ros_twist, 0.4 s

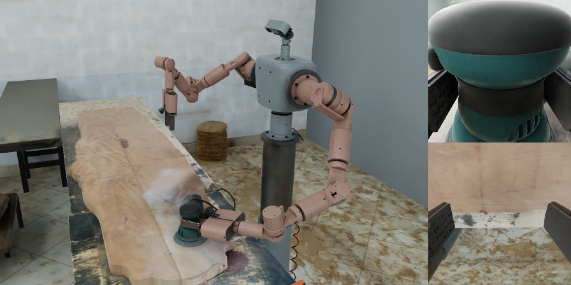R 434 -414 202, 4 0 -100, 1 -100 0, 82. L 574 402 116, 65 -75 -10, -75 -66 0, 65. Camera 949 1673 886, -32 -88 -34, -94 34 0

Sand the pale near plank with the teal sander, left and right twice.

right_twist: {linear: {x: 0.000, y: 0.000, z: 0.000}, angular: {x: 0.00, y: 0.00, z: 0.00}}
right_gripper: {position: 0.082}
left_twist: {linear: {x: -0.007, y: -0.060, z: 0.000}, angular: {x: -0.01, y: 0.00, z: -0.09}}
left_gripper: {position: 0.024}
